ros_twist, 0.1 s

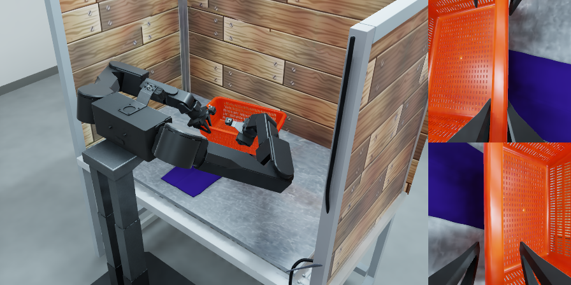R 502 -82 154, 31 55 -77, 84 22 49, 49. L 451 58 162, 36 -47 -81, -93 -28 -25, 16. Camera -787 -993 1208, 64 53 -56, 64 -77 0

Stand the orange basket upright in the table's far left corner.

right_twist: {linear: {x: -0.024, y: -0.059, z: 0.078}, angular: {x: -0.05, y: -0.03, z: -0.03}}
right_gripper: {position: 0.050}
left_twist: {linear: {x: 0.000, y: 0.000, z: 0.000}, angular: {x: 0.00, y: 0.00, z: 0.00}}
left_gripper: {position: 0.000}
